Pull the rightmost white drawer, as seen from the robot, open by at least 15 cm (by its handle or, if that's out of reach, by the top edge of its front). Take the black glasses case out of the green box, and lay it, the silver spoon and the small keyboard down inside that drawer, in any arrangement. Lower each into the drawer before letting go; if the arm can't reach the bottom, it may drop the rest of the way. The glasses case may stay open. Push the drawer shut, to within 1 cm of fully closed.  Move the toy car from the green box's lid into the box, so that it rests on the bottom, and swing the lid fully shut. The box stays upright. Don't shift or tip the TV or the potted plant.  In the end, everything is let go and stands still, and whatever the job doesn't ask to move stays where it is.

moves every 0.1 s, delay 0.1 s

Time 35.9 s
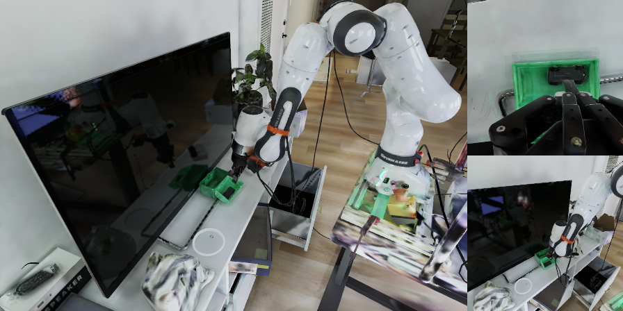C534 R498674466481598510447498416001e576522444

R485502500503499504500
R491499500502499503500
R494498500502500502500
R495498500
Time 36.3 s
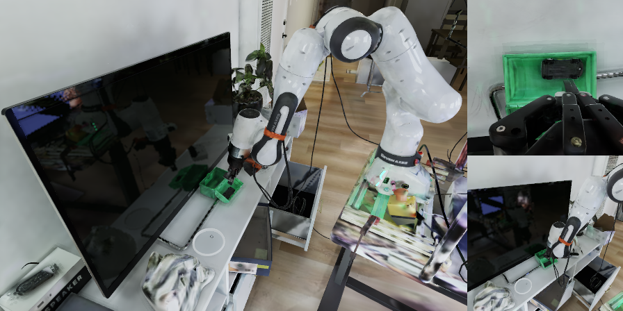C534 R495676466479597511448498415001e574525443

R496498500
R497499499
R498500498
hold
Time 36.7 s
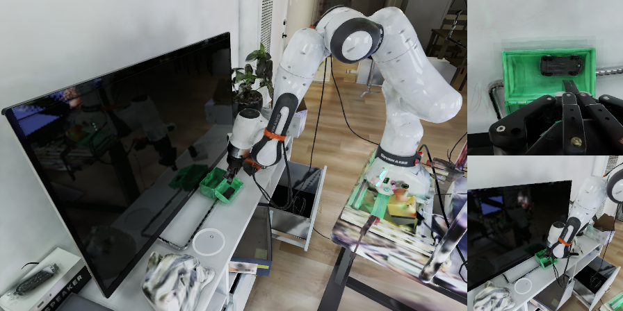C534 R494675466478597512448499414001e574525442

hold
hold
hold
hold
